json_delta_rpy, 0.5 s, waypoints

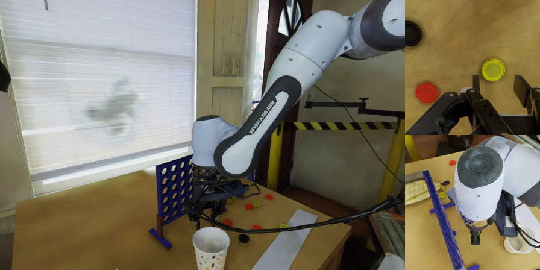R 604 121 41, 0 0 -100, 68 73 0, 46. Camera 363 636 479, 43 -87 -25, -89 -45 1

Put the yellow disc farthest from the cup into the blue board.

{"arm": {"position": {"x": -2.0, "y": 2.1, "z": -27.4}, "rotation": {"roll": 0.0, "pitch": 0.0, "yaw": -0.1}, "grip": 0.53}}
